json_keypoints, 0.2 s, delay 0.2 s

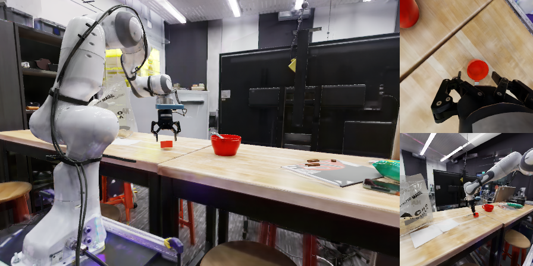R 531 63 35, -22 -20 -95, -71 71 1, 89. Camera -394 -570 234, 89 43 -14, 44 -90 1
{"arm": {"points": [557.4, 87.0, 149.5, 569.9, 24.1, 34.3, 492.7, 101.1, 35.5]}}

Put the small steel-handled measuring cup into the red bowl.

{"arm": {"points": [546.9, 81.8, 147.2, 546.7, 33.2, 32.2, 497.5, 82.3, 32.5]}}
